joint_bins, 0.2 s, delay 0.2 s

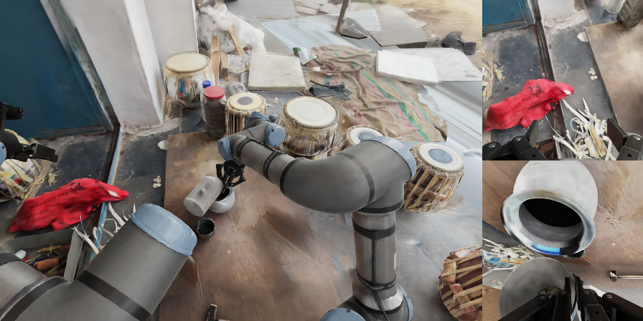R joints -60 -119 -86 -89 133 46, 470 24 170, -59 45 -67, -48 -86 -15, 10. L joints -25 -67 -101 -90 63 63, 381 528 420, 49 -2 -87, -2 -100 2, 87. Camera -106 -54 938, 69 1 -72, 2 -100 1

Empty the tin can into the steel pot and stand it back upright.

125 119 138 105 136 117 0 128 128 128 128 128 128 253
